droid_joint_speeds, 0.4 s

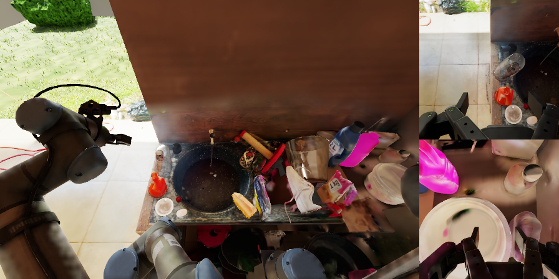R joints -149 -134 -52 -74 110 -60, 385 -1033 197, 37 4 -93, 3 -100 -3, 56. L joints -45 -52 -111 -84 71 40, 371 356 420, 48 2 -87, 0 -100 -2, 88. Camera -42 -2 911, 66 1 -75, 0 -100 -1

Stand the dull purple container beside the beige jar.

[-0.32, -0.22, 0.03, 0.20, 0.21, -0.31, 0.36, 0.00, 0.00, 0.00, 0.00, 0.00, 0.00, 0.00]
